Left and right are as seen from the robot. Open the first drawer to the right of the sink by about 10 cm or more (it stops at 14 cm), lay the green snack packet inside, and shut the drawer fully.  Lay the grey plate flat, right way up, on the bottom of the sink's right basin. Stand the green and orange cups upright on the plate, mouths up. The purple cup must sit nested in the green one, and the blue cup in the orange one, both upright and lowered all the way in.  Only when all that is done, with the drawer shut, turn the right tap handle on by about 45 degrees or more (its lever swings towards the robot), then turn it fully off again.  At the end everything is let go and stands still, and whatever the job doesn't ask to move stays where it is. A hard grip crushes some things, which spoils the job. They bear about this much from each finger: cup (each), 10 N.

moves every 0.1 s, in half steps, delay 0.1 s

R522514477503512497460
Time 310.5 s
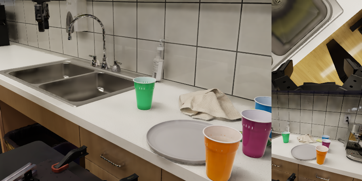C518 R404533550500600501510501400085

R544528455507522492460
R577550421513540488460
R589560406515548484460
R601568392517554485465
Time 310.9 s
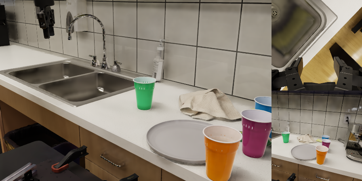C518 R413538541506600506494506400047

R601568392517554485476
R601568392517554485490
R600570394517554483500
R600570394517554483500
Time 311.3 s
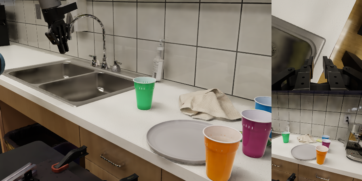C518 R432550521519597512463519409017

R601572392519554486500
R599572391519554486500
R599572391519554486500
R599572393517554485500
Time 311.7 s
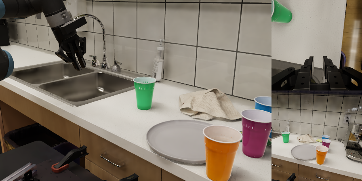C518 R451561502534593514438533429017

R599572393519554486500
R599574393519554486500
R599574393519556484500
R599572393519554486500
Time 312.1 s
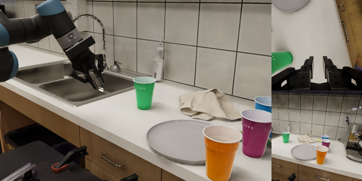C518 R470573482548587510423547457017

R599570393519554486500
R598568395517552485500
R594568400517552485500
R572552421513540488500
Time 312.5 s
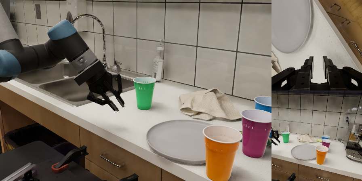C518 R488585463558581501419558489017

R551538443509528493500
R521520474505512498500
R507512488503506499500
R498504499
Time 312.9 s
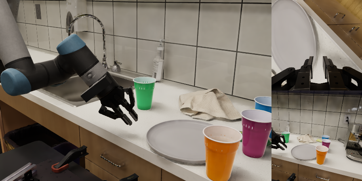C518 R497590454562579495422562505017

R497504501
R496506500
R496506500
R497504501
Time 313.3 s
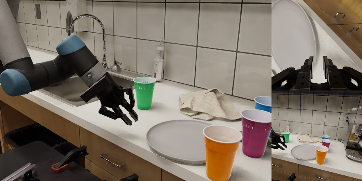C518 R497590454562578495422562506017

R497504501
hold
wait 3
R523520492
R547540484
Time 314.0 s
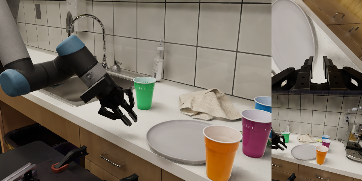C518 R496591454562579495422562506017

R556550484
R546544488
R524524494
R512510498
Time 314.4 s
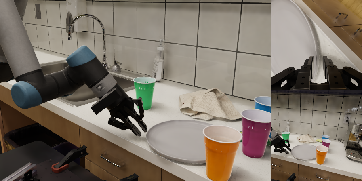C518 R504599451561579496422562506017

R502498501
R504496501
R503496499
R502498501
R503498499
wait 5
R502502501
R504504500
R504504500
R504502500
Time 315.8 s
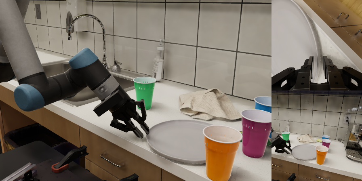C518 R506600451562579495422562506017

R502504501
R504504500
R504506500
R504504500
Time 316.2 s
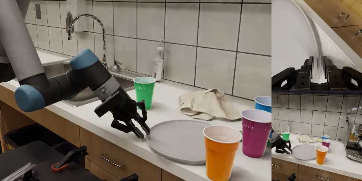C518 R506600451562579495422562506017

R502506501
R502506501
R504506501
R504504501
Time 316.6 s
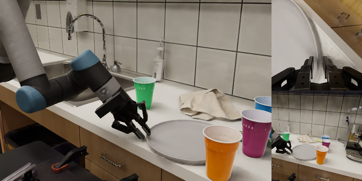C518 R507601451562579495422562506017

hold
R503502499500500500494
R503502499500500500494
R503502499500500500495
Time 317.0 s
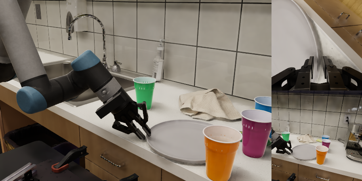C518 R507601451562579495422562506014

R502502501
R502504501
hold
hold
R503502499
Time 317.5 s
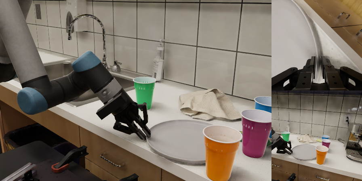C518 R507602451562579495422562506011

hold
hold
hold
R502502501
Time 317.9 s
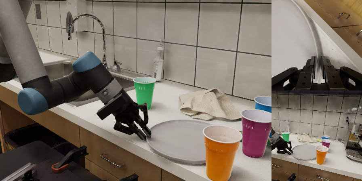C518 R508602451562579495422562506011

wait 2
R501502498
hold
R503502499
R503502499
hold
R500504500
R500500500
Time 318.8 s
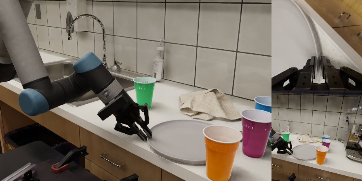C518 R508603451562578495422562506011

hold
hold
hold
R500500500500500500489
R500500500500500500489
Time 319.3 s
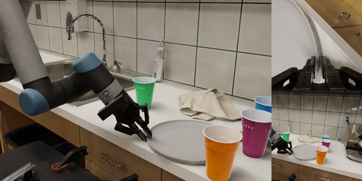C518 R508603451562579495422562506011

R500500500500500500490
R500500500500500500493
R500500500500500500493
R500500500500500500493
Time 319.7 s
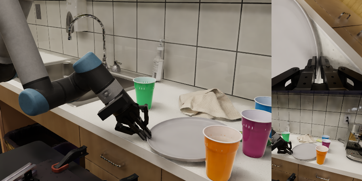C518 R508603451562579495422562506007

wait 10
R497472503
R495444507
R491398512
R490374513
R487350516499500497493
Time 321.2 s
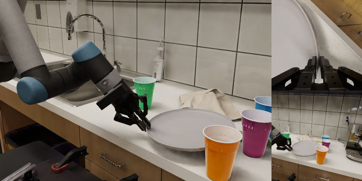C518 R507592452561579496421562506007

R484342517
R475356535
R469376550
R452422584499498497493
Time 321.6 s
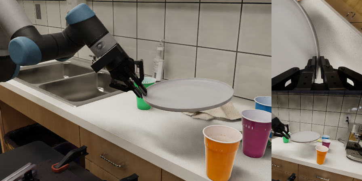C518 R504567456562578495422562506007

R440452603
R426486628
R423496635501498498493
R419502640
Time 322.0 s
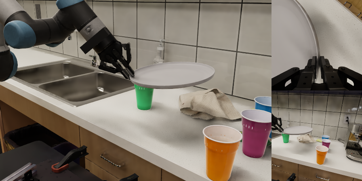C518 R493559475563578496422563505007

R419502640501496498493
R419502640
R419504640
R419504640498498499493
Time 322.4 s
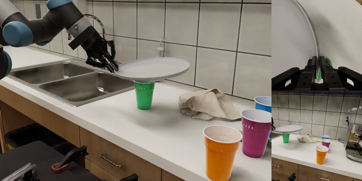C518 R479561500563578497422563504007

R419504640
R419504640500496500493
R419504640
R419504640501496498493
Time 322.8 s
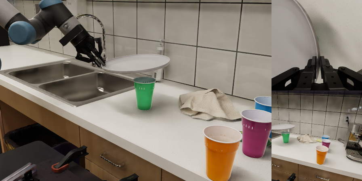C518 R464562525563578498422563503007

R419504640
R417506637
R417508637500498500493
R419508640
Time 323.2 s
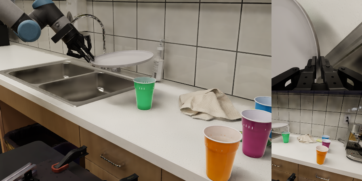C518 R450563550563577499423563502007

R421506639500496500493
R421506639
R421506639
R421508639500498500493
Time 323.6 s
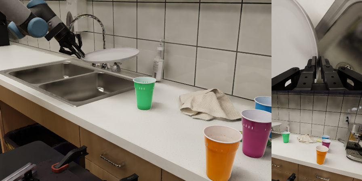C518 R435564575563578500422563500007

R421508639
R431528619
R441546606500498500493
R459584570
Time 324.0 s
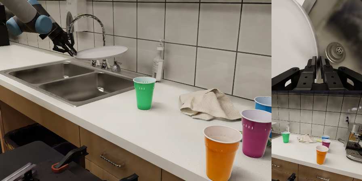C518 R422567599563578501422563499007

R471604551
R487634521
R494648509499500502493
R501662498
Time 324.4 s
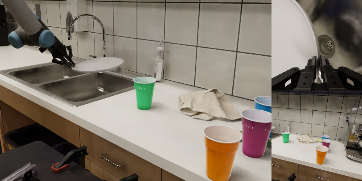C518 R417587607563578502422563499007

R501662498
R501646496
R500628496
R500594496500500506493
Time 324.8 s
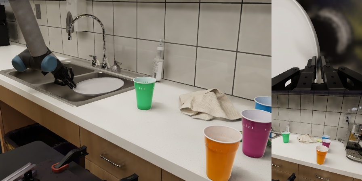C518 R417614607562578501422562499007

R501574498499500508493
R501554498499500514493
R502550501500500517493
R503542499500500517493
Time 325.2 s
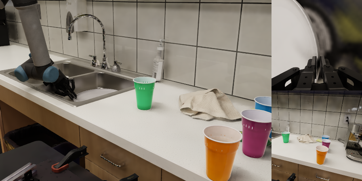C518 R417628607557582501418557498007

R503540499500500515493
R501524498499500508493
R501512498
hold
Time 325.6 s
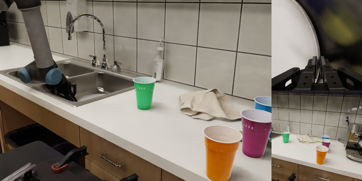C518 R417633607550586501414550498006

hold
hold
hold
R503500499500500500514
R503500499500500500510
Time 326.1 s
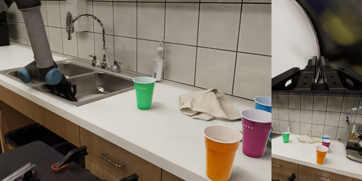C518 R417633607550586501414550498006

R503500499500500500510
hold
hold
hold
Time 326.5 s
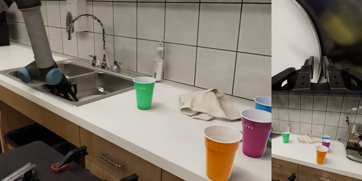C518 R417633607550586501414550498017

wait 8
R487472499
R477444497
R483394495
R496368494
R507344492
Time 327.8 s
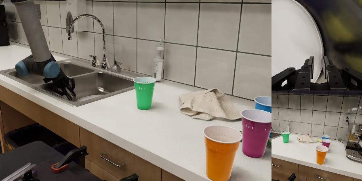C518 R415622606550587501414550498017

R510344491
R513344488
R514346486
R525362475501502503500
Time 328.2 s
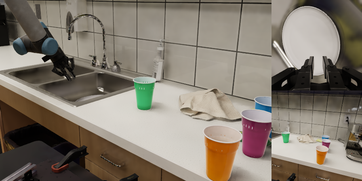C518 R417596604550587501413550498017

R533376466
R551402447500502504506
R562418436502502505506
R581444416501502509505
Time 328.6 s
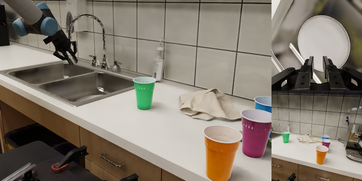C518 R423576597548588500412548499020

R590462404502504512500
R599478393499504513500
R599484391502504512500
R601486387500502511500
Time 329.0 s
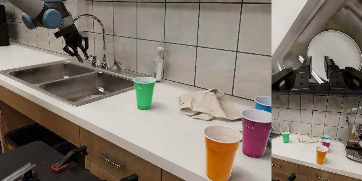C518 R440570580542591500409542501022

R603486388502504512500
R603486388499504513500
R602486390501504513500
R602486390499504513500
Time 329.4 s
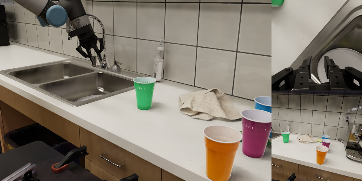C518 R458568560534594499406534503022

R602488390501504513500
R604488391501504513500
R604488389501502513500
R600488394500504511500
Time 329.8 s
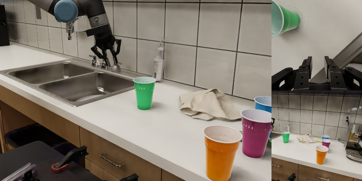C518 R477566540526596499404526505022

R594490398500504511500
R572494423501504509500
R552496445502502507500
R522498477
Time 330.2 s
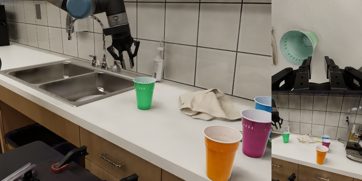C518 R492564524520598499402520508022

R510496491
R500498500
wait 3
R502522501
R506548500
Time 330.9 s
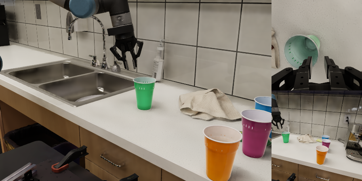C518 R494564522519598499402519508022

R510566502
R511566500
R509564499
R509564499
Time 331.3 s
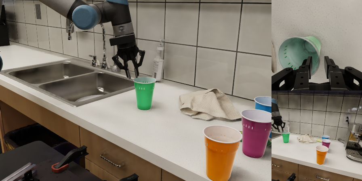C518 R496574522520598499402520508022

R506558500
R506550500
R503530499
R500516500
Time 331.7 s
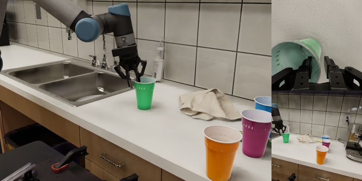C518 R498584522520598499402520508022

R496506499
R497504501
R497504501
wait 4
R500500500500500500483
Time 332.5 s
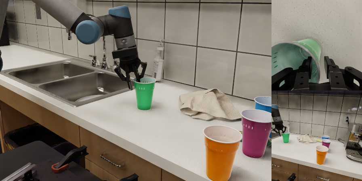C518 R498585522519598499402519508022

R500500500500500500483
R500500500500500500485
hold
R496472500
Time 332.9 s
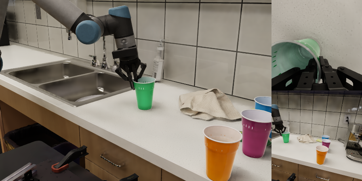C518 R498585522519598499402519508005

R492442503
R476422527
R466422553
R446450593
